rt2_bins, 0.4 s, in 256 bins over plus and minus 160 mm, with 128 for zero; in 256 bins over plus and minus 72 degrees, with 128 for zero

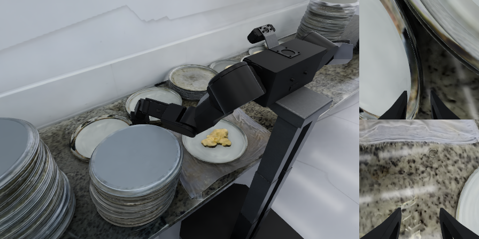R 259 -491 111, 8 57 -82, 99 -13 0, 45. L 542 301 40, 18 37 -91, -36 -84 -41, 27. Camera -329 640 892, 61 -45 -66, -59 -80 0

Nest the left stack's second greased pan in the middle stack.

0 128 128 128 128 128 128 137 128 129 129 128 129 128 255
